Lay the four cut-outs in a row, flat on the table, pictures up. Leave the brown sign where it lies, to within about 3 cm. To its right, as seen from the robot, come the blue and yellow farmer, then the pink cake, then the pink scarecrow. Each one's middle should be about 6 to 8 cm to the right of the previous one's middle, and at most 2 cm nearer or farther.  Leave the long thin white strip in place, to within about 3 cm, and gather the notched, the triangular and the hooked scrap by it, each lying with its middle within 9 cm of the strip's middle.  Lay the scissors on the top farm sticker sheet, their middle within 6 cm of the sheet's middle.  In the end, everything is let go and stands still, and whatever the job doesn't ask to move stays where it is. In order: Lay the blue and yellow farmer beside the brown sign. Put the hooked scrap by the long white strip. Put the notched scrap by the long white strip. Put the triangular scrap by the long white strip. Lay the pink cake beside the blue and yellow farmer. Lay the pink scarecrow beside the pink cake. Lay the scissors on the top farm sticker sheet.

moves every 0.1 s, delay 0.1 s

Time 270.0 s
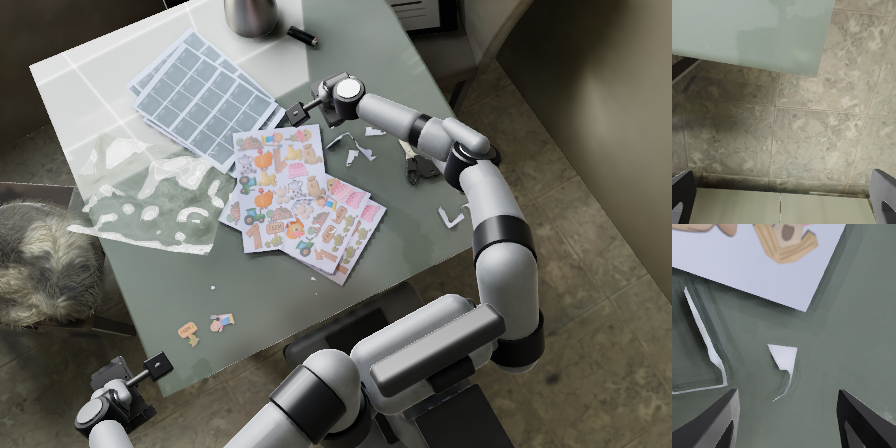C576 R495837398500600501455499589049e555755339 L394823242500600499558500419087e443708205

L501500503
hold
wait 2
R497497499501498500500e500497500
R489489493503495502500e504491501
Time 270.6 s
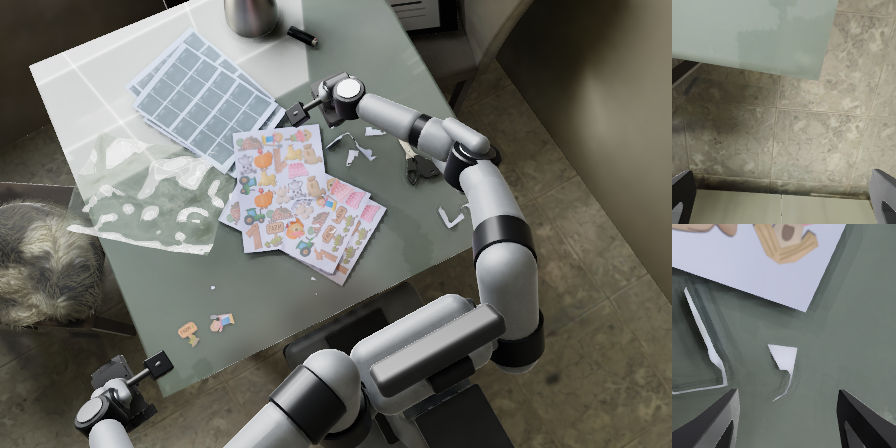C576 R495837398500600501455499589049e555754339 L394823243500600500558500419087e443708205

R481480483506491504500e510482503
R479477470507487504500e515474503
R490482456505486503500e519470502
R507491445502488501500e523468500
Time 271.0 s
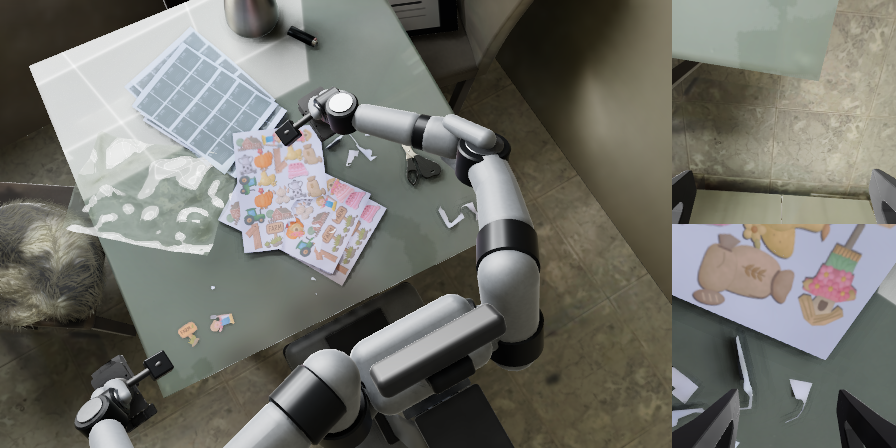C576 R487831386496600505442494581049e559747339 L394823243500600500558500419087e443708205

R524500441499491498500e524468498
R534503445498494497500e522471497
R533502455498497497500e518477496
R522500474499499498500e512485497
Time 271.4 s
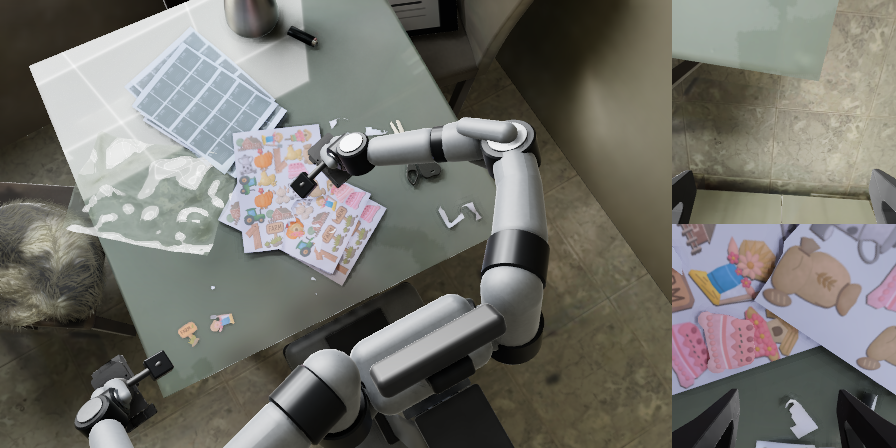C576 R498833357500600500431501573049e568735338 L394823243500600500558500419087e443708205

R507498494e505493499
R500497503
R499498503
R499499503
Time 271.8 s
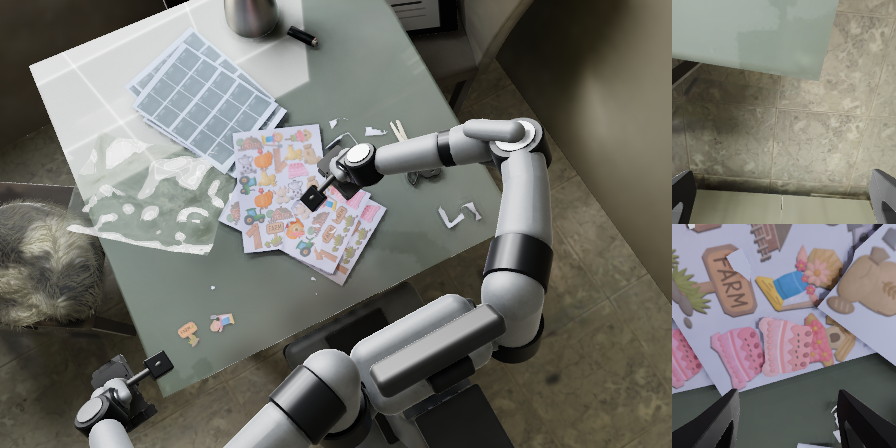C576 R500832355501600499431501572049e570733338 L394823243500600500558500419087e443708205

R499500503
R499500502
hold
hold
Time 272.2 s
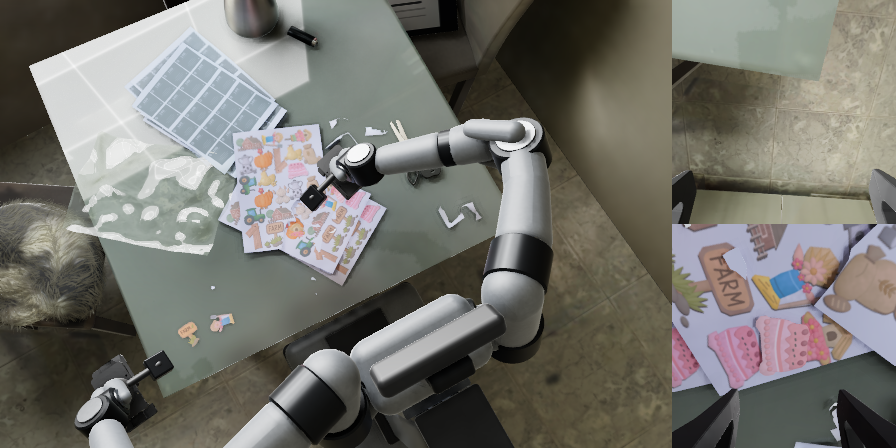C576 R500832355501600500431500573049e570733338 L394823243500600500558500419087e443708205

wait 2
R500511499e498508501
R500532497500498500500e493521501
R500540495e491526501
R499526489498497500500e494517500
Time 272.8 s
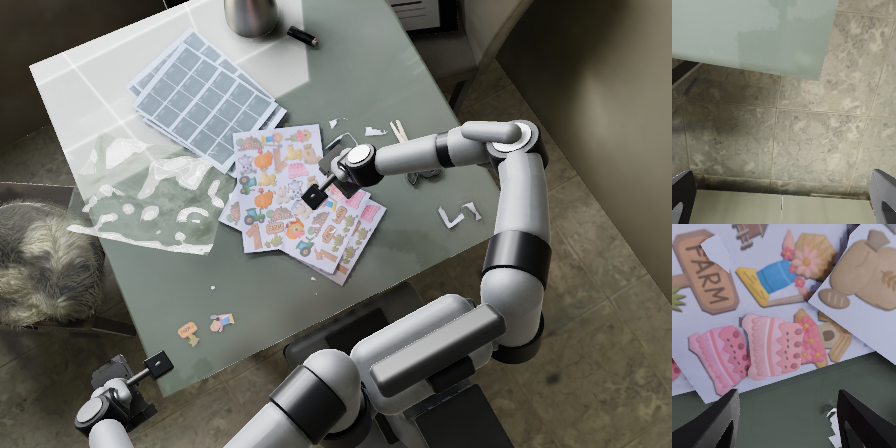C576 R501839357501600502432499573049e569736338 L394823243500600500558500419087e443708205

R496507493
R495499499
R496499499
R495499499
R496499499
R497499499
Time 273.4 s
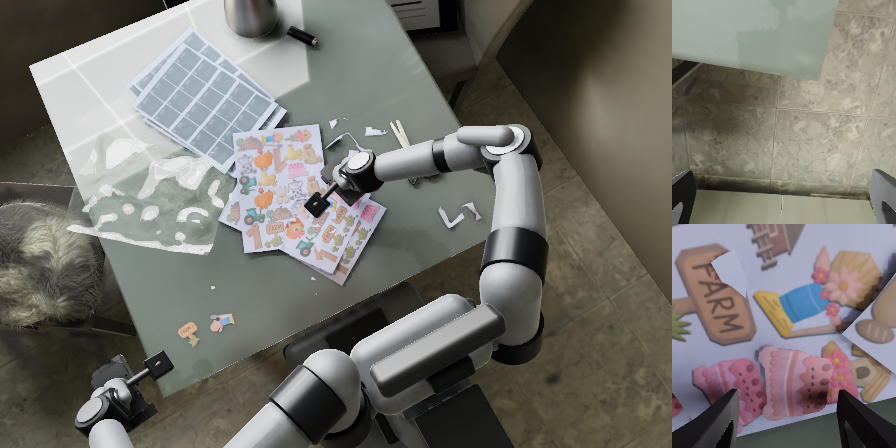C576 R502844354501600500431501572049e568740338 L394823243500600500558500419087e443708205

R498500500
hold
hold
hold
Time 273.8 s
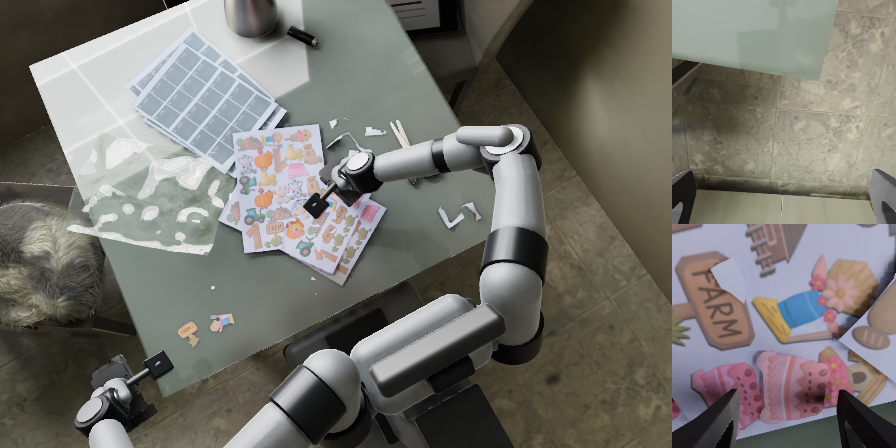C576 R501844354501600500430501571049e568740338 L394823243500600500558500419087e443708205

hold
R498501500
R497503500
R497503500
R500505501
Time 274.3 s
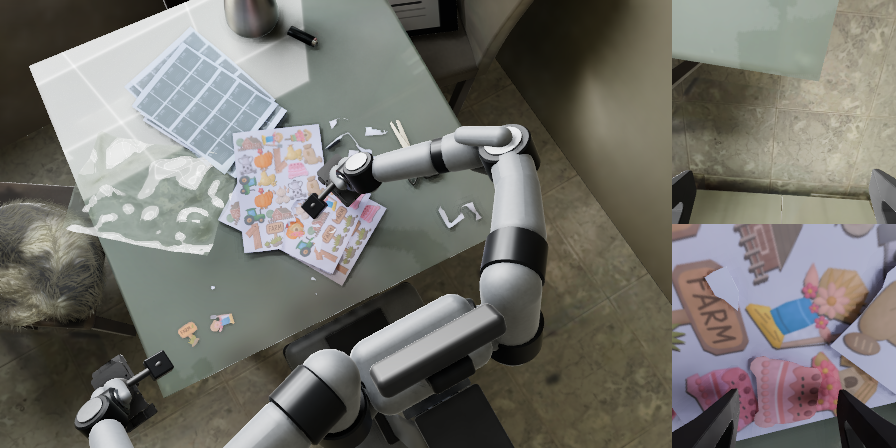C576 R500843354500600500430500571049e567740338 L394823243500600500558500419087e443708205

R501506500
R501506499
R500505499
R501504499
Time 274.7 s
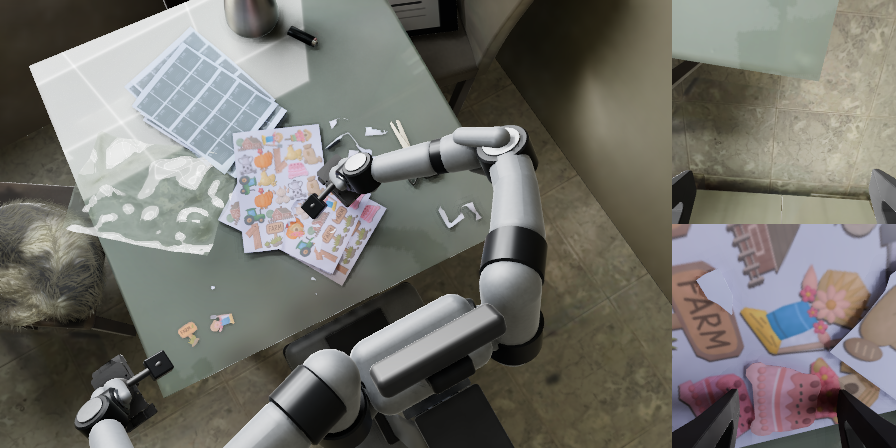C576 R499845354500600500430500571049e567741338 L394823243500600500558500419087e443708205

R501503499
R502503499
R502503499
R502503499
R502503499
R502503499
R501502499
R501502499
R501502499
R501502499
R502502499
R502502499
R502502499
R502502499
R502502499
R501502499
R501501499
R502501499
R502501499500500500474
R502501499500500500474
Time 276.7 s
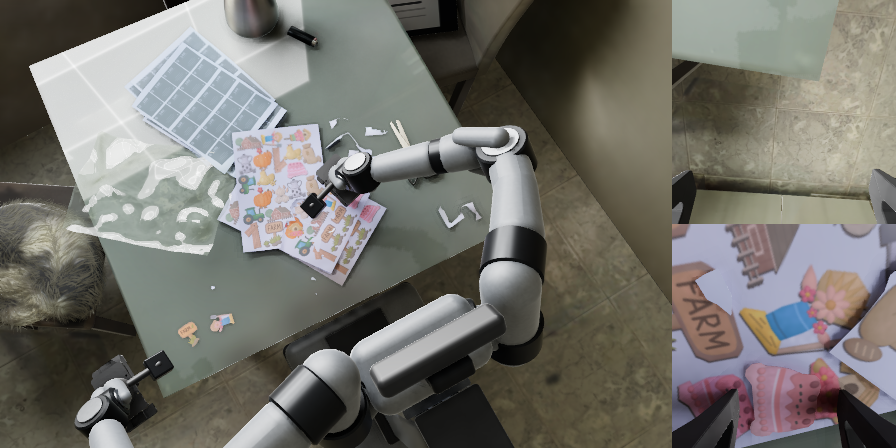C576 R499845355500600501430499571044e566741338 L394823243500600500558500419087e443708205

R502501499500500499484
R502501499500500499490
R503501499500500499490
R502501499499500499490
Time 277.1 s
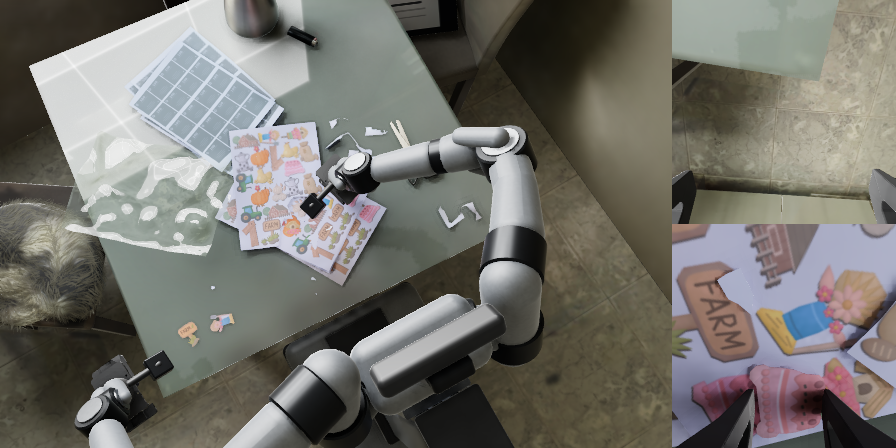C576 R499845355500600501430499571034e567741338 L394823243500600500558500419087e443708205

R502496499
R502491500
R501486500
R500482501
R499480503
R500480503
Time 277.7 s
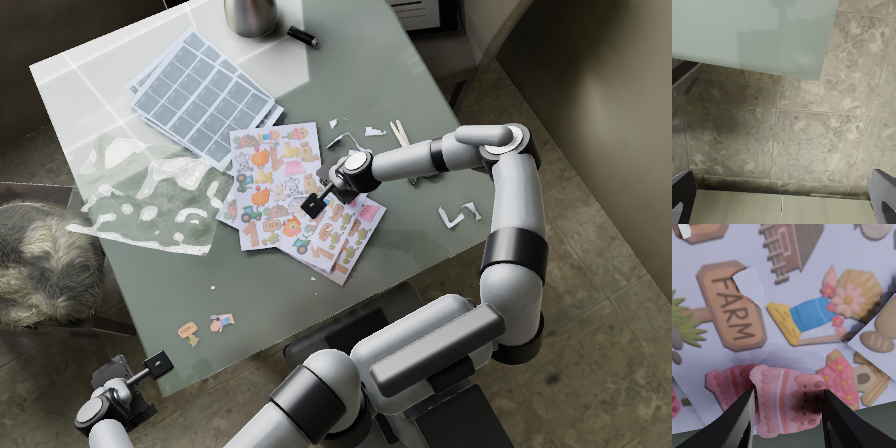C576 R499841354500600500429500570034e567739338 L394823243500600500558500419087e443708205

R500480503
R500480504
R499480504
R499482503
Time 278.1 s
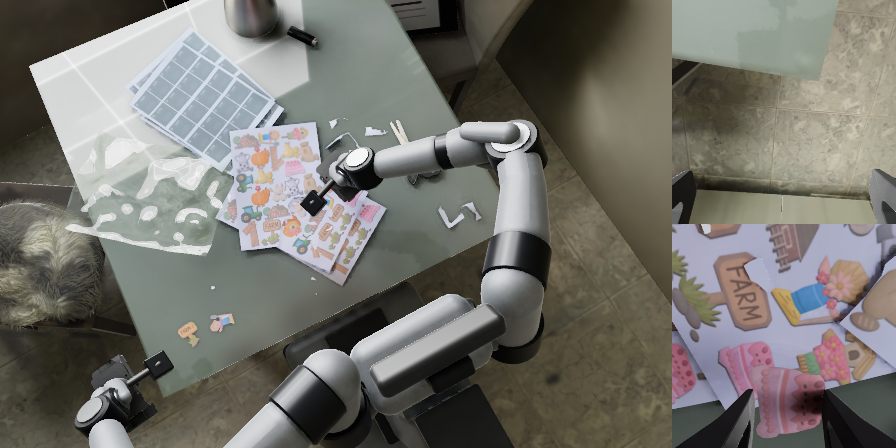C576 R500836354500600500429500570034e569735338 L394823243500600500558500419087e443708205

R499487503
R499492503
R499494502
R498494502
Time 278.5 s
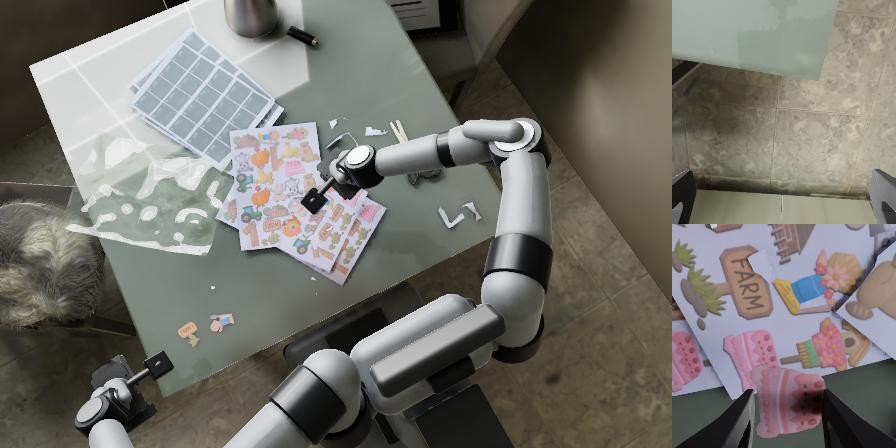C576 R500833354501600500429500570034e569733338 L394823243500600500558500419087e443708205

R498494502
R498496502
R499498501
hold
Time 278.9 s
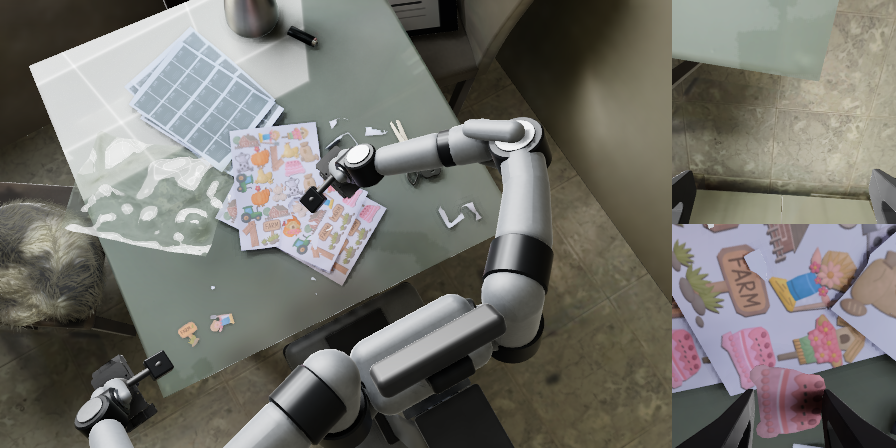C576 R500832354500600500429500571034e569732338 L394823243500600500558500419087e443708205

hold
R493500496500497501490e497502500
R477505481498488501490e487508501
R455510460495476502490e472517502
R435513434493465503490e458525500
R431513417493458503490e449529496
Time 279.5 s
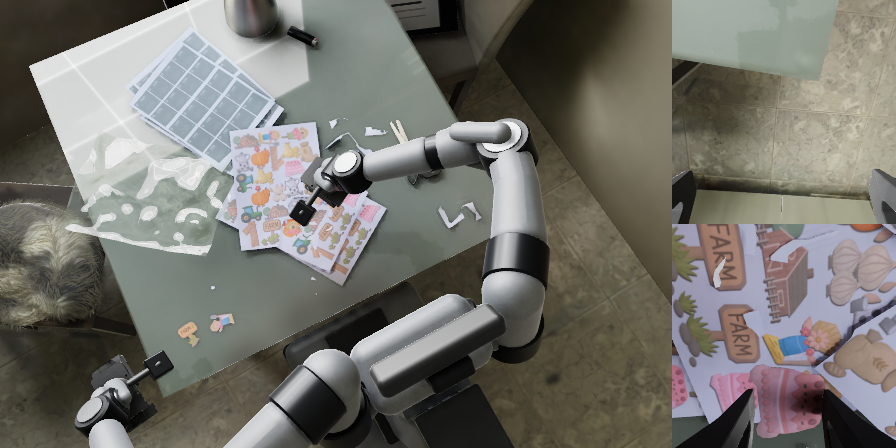C576 R488833345500600497416501554034e562736338 L394823243500600500558500419087e443708205

R432508407494453502490e445530490
R438502404497452502490e443530484
R445495406500453503490e445526478
R453489416503457503490e450521475
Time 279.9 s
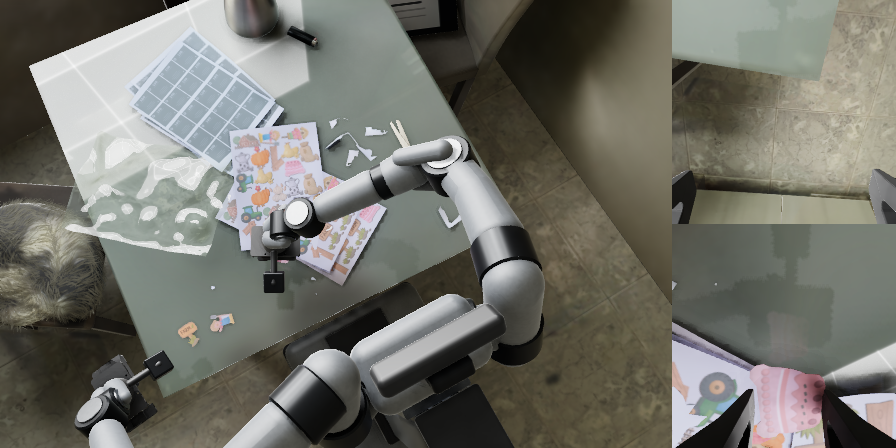C576 R462836312502600492400501492034e542746334 L394823243500600500558500419087e443708205

R462486431505464503490e458515475
R472486448505473504490e469510479
R483491468503483503490e481506486
R494498487501493501490e492503494
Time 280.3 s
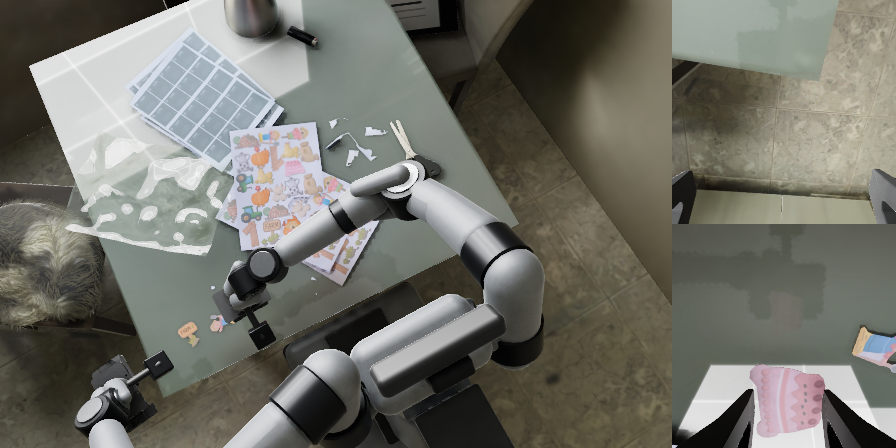C576 R448830287500600499414500448034e526752327 L394823243500600500558500419087e443708205

R499502499
hold
hold
hold
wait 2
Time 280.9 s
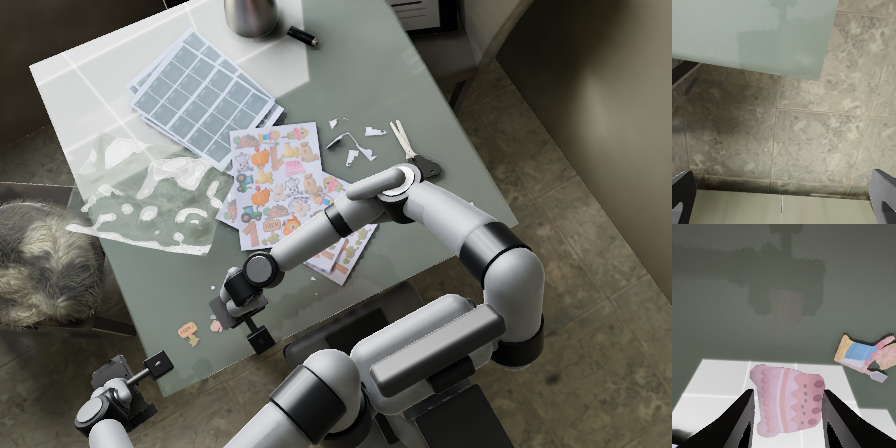C576 R447830286500600500416500446034e525752326 L394823243500600500558500419087e443708205

hold
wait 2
R499515500e498507496
R499544500e494520489
R501552497e494524486
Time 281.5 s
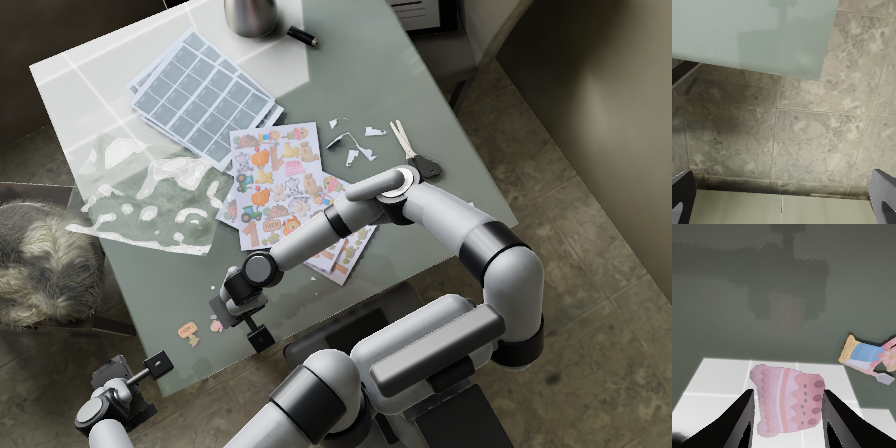C576 R446835287500600501416501446034e524754325 L394823243500600500558500419087e443708205

R502528493e497514492
R497502493
R496497494
R498499497
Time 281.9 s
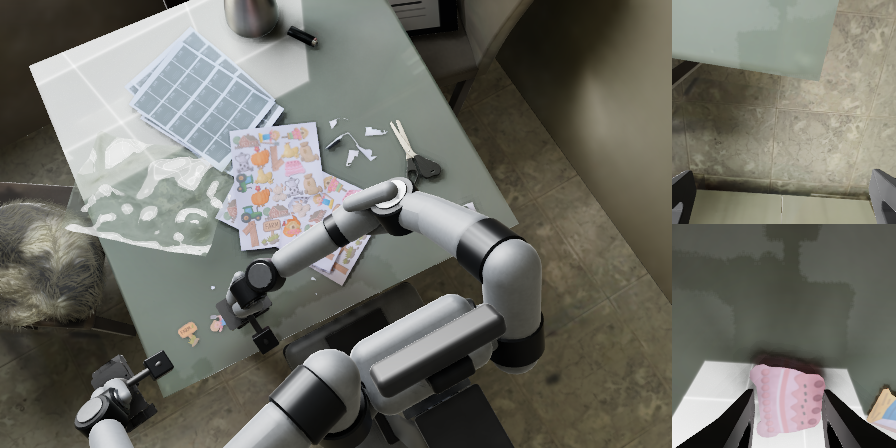C576 R448845287501600501416502446034e523759322 L394823243500600500558500419087e443708205

R498499497
R498499497
R499499498
hold
hold
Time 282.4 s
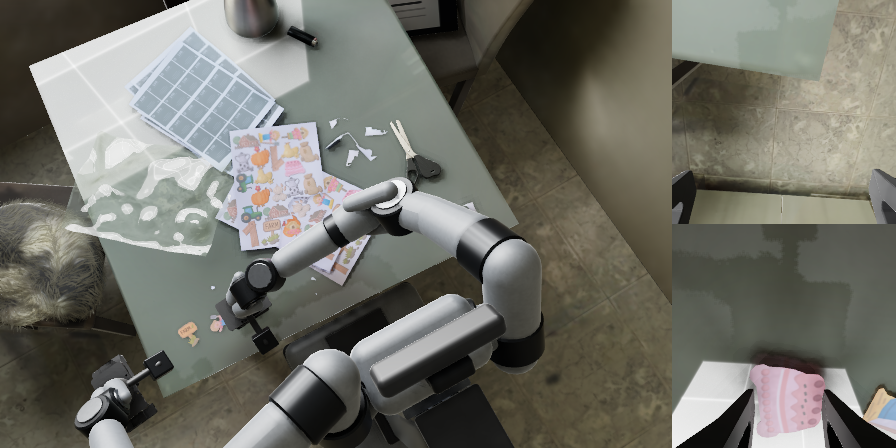C576 R447845286500600501416501446034e523759322 L394823243500600500558500419087e443708205

R500502498
R501504495
R501505495
R501505499
R500504503501501500514
R500503502501501500513
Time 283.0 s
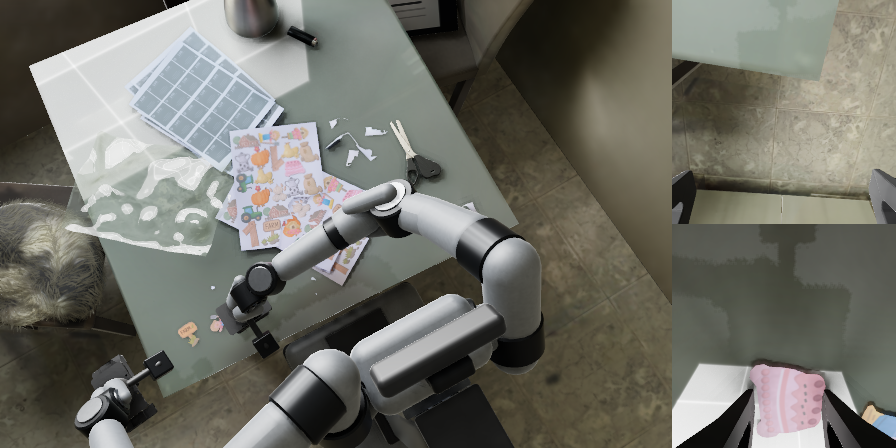C576 R447846284500600499417500445035e523760321 L394823243500600500558500419087e443708205

R501503503501501500510
R502503504
R501502503
R501502503
R502496503
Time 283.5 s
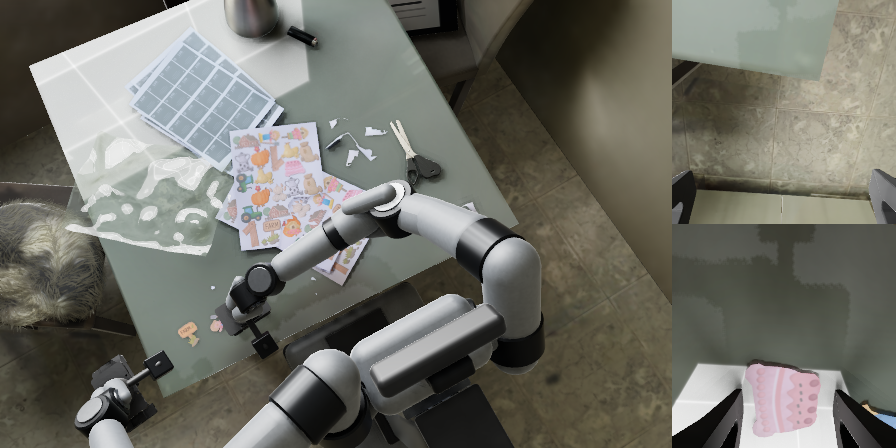C576 R447846284500600499416499445045e523760321 L394823243500600500558500419087e443708205

R501490503
R501486502
R500486501
R499485502500501499508
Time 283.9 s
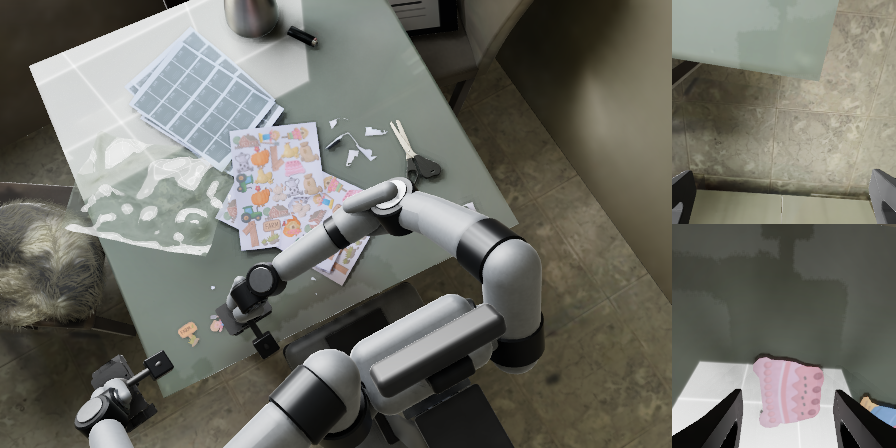C576 R447844284500600500416500445045e523759322 L394823243500600500558500419087e443708205

R500484503500501499508
R499482502500501500505
R499482502
R500482502
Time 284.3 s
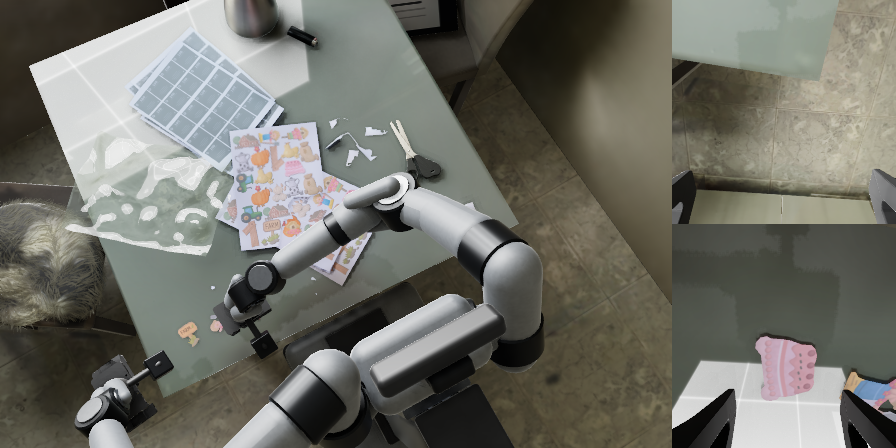C576 R447838284500600500416500445052e524756323 L394823243500600500558500419087e443708205

R500487502
R499493502
R500497502
R500497502
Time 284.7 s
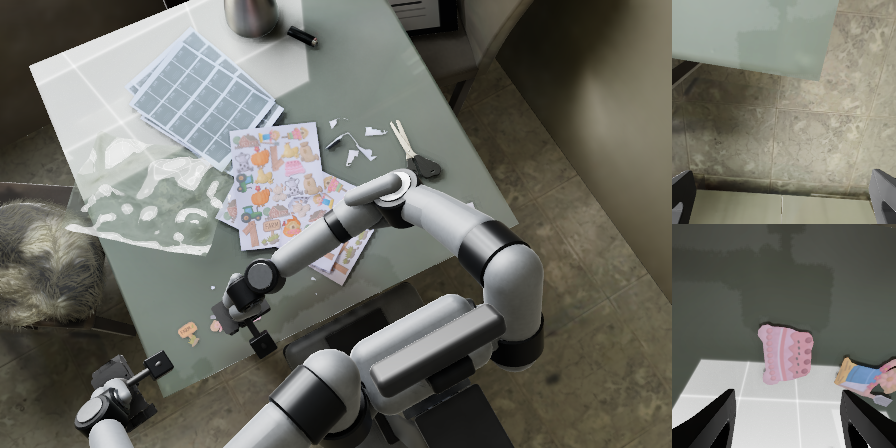C576 R447835284499600500416500445052e524755324 L394823243500600500558500419087e443708205

R500497502
R500497502
R499497501
hold
hold
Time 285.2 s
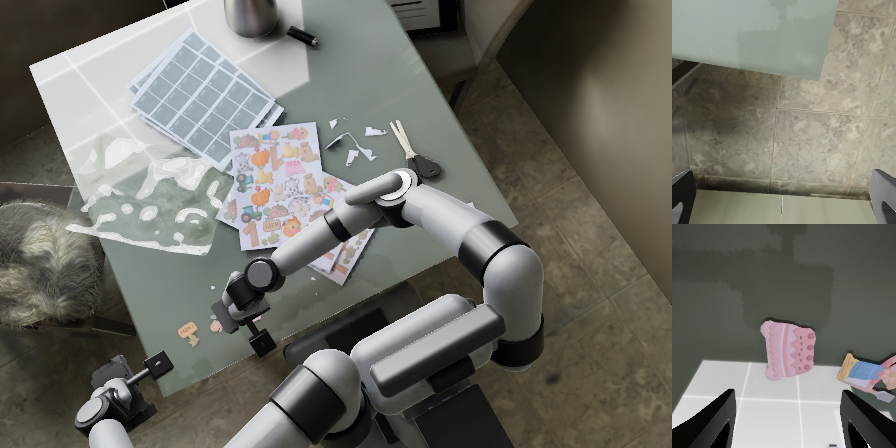C576 R447834285500600500416500446052e525754325 L394823243500600500558500419087e443708205

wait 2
R506503509500502499500e504496504
R520509534499509497500e515485513
R535513569499519496500e529470524
R546509598501528497500e541457527
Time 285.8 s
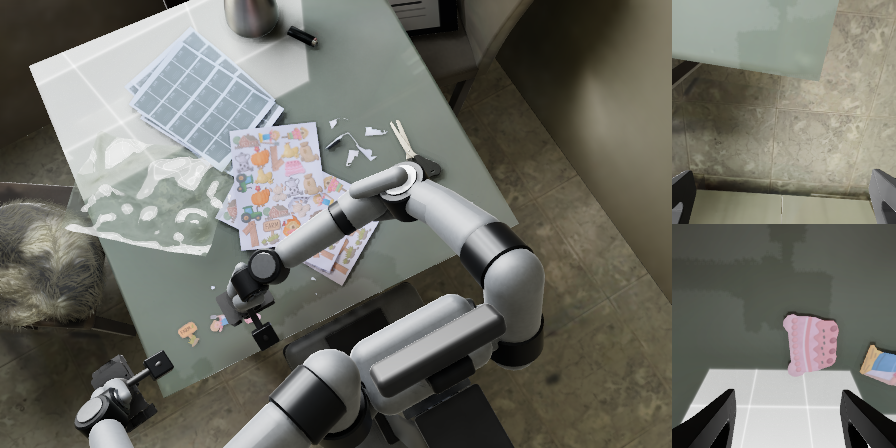C576 R452835291502600497412501453052e528749327 L394823243500600500558500419087e443708205

R547496608504532500500e545451523
R539484594505529503500e541454515
R525484561504518504500e527468507
R511493525502507502500e512486502
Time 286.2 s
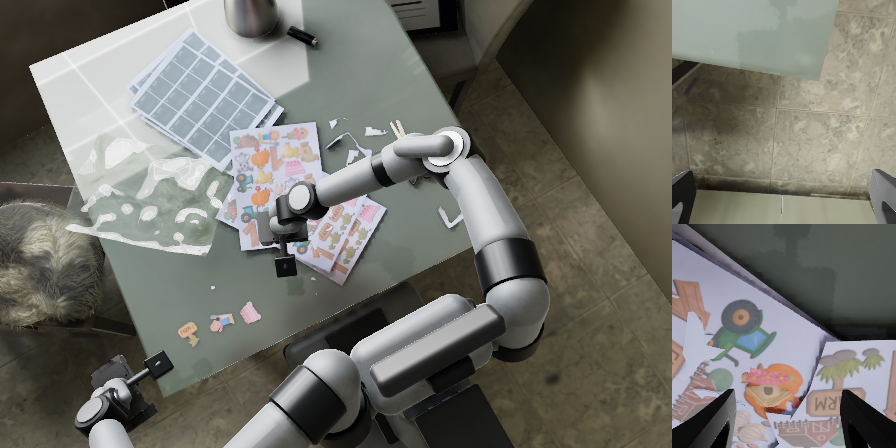C576 R470832332501600501400501494052e544733335 L394823243500600500558500419087e443708205

R503500503
R501503496
R501503498
R501503498
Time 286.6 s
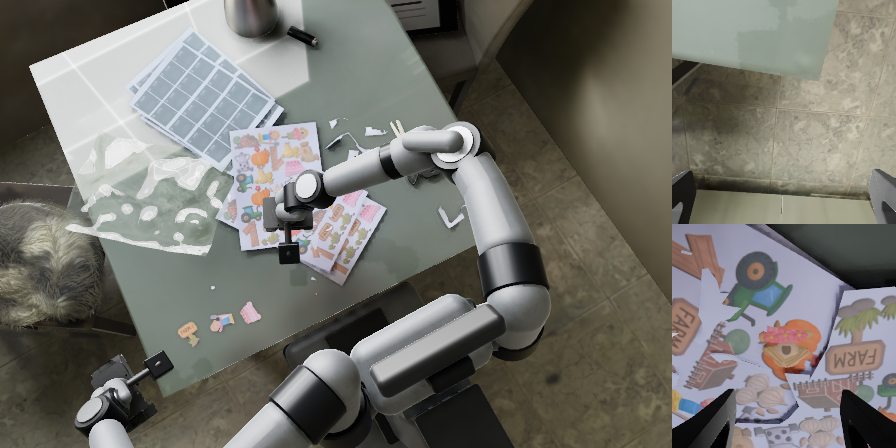C576 R471831333500600501400500495052e546730335 L394823243500600500558500419087e443708205

R501503498
R500502499
R500501499
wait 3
R501512498500498500500e497508500
R502533495500494500500e492521499
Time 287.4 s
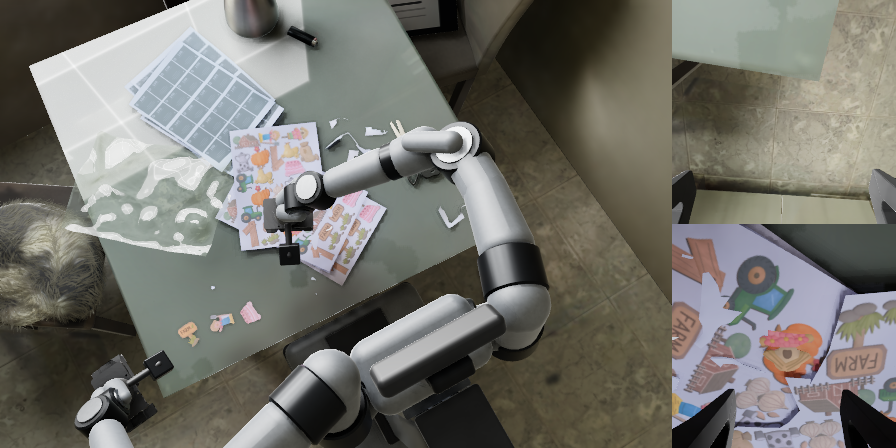C576 R471832332500600501400500495052e545731335 L394823243500600500558500419087e443708205

R503539492500492500500e491525498
R502522492499495500500e495515499
R497504496
R496497500
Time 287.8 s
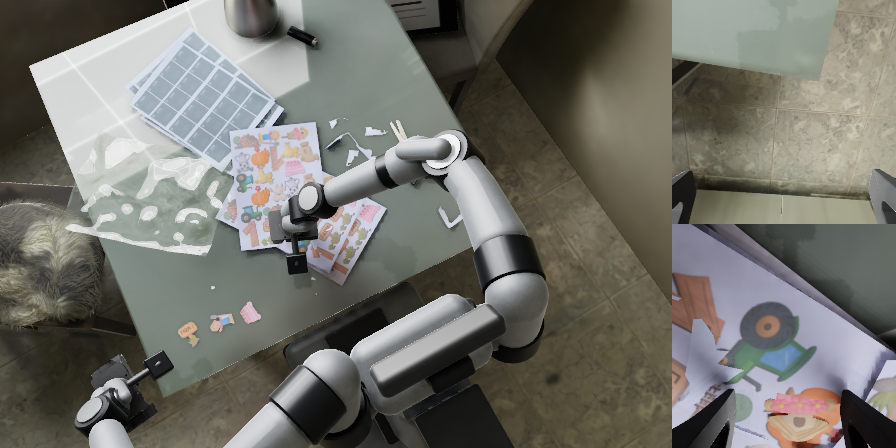C576 R473844329501600500401501489052e543738335 L394823243500600500558500419087e443708205

R497497502
R497497502
R497497502
R498498502
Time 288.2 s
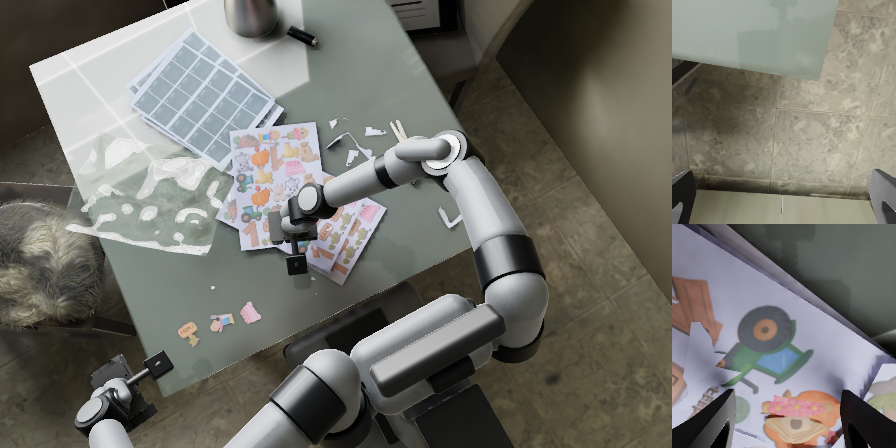C576 R473843329501600500401501488052e543738335 L394823243500600500558500419087e443708205

R499498502
R499499501
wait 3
R499501501500500500496
R498502503
R497503502
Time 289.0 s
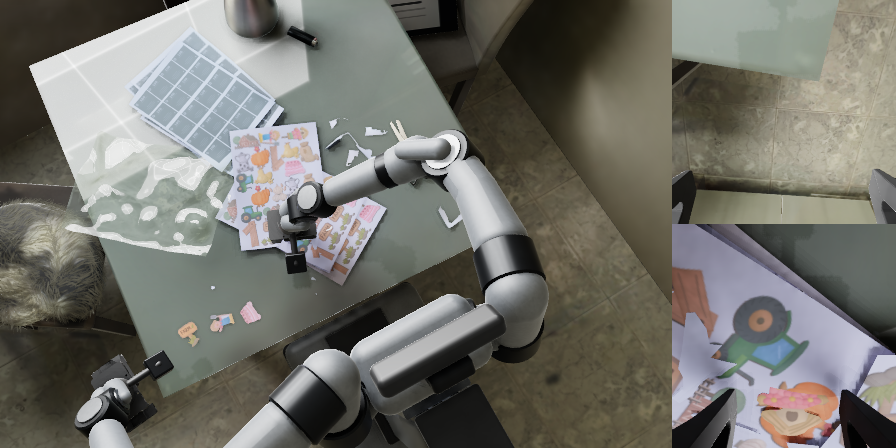C576 R472843330500600501401500488050e543738335 L394823243500600500558500419087e443708205

R497502500
R499504497
R500505497
R501506497
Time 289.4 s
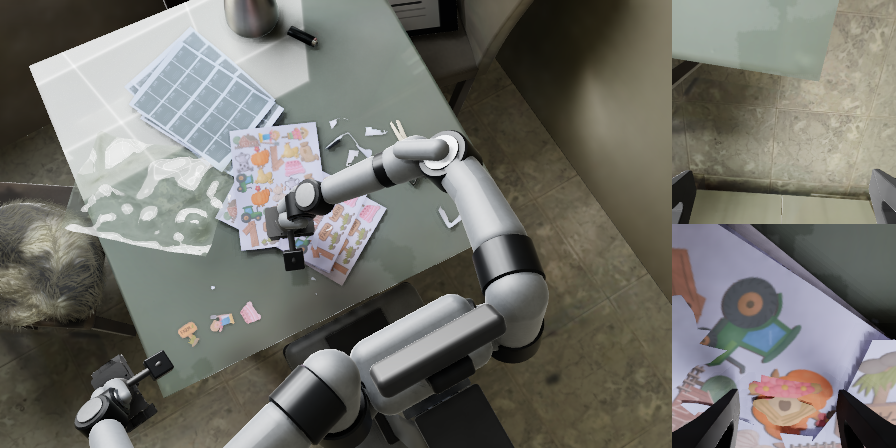C576 R471843332500600501401500488049e542738335 L394823243500600500558500419087e443708205

R500506497
R500506496
R501505496
R502505496
